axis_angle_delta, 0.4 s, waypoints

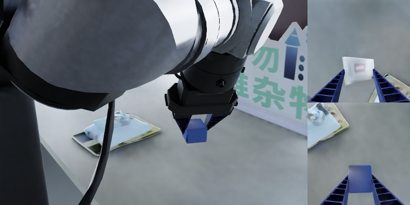R 268 -220 89, 25 51 -82, 89 -45 0, 40. L 283 184 83, 16 14 -98, 63 -77 -1, 59. Camera -134 -647 378, 54 76 -37, 81 -58 0

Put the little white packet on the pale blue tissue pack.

right position: 0.0 0.0 0.0; gripper: 3.3
left position: -5.1 -13.7 -0.2; rotation: -0.27 -0.24 -0.93 0.8; gripper: 5.3
